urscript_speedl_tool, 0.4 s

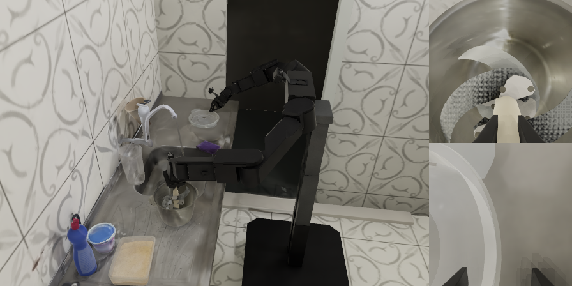R -14 1196 2123, -63 77 -5, 33 33 89, 39. L -163 1037 1196, -16 93 34, 92 2 38, 12. Camera 1226, 0 56 83, 100 0 0

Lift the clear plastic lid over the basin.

speedl(in_tool([-0.002, 0.000, 0.026, 0.00, 0.00, 0.00]), a=5) # right
rq_move(155) # right
speedl(in_tool([-0.011, 0.001, 0.029, 0.00, 0.00, 0.00]), a=5) # left
rq_move(255) # left
